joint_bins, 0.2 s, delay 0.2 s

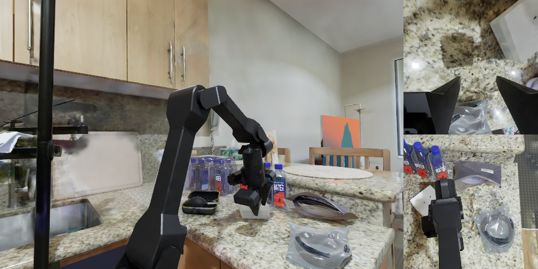R joints 11 110 83 -48 0 -90, 412 81 76, 26 5 -96, 95 18 26, 55. Camera -113 -290 294, 63 78 2, 78 -63 -2

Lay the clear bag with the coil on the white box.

103 124 122 122 129 128 165
